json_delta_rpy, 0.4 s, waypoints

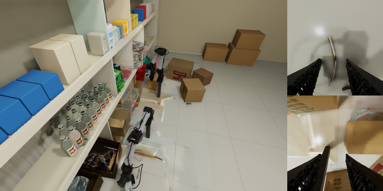R 130 -430 258, 0 0 -100, -1 -100 0, 60. L 47 891 17, -9 16 -98, 87 49 0, 61. Camera -180 1265 1370, 19 -75 -64, -97 -25 0

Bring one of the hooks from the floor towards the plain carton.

{"right": {"position": {"x": 0.1, "y": 0.0, "z": 0.0}, "rotation": {"roll": 0.0, "pitch": -0.1, "yaw": 0.0}, "grip": 0.63}, "left": {"position": {"x": 0.9, "y": -2.4, "z": -7.7}, "rotation": {"roll": -1.1, "pitch": -0.1, "yaw": 0.1}}}
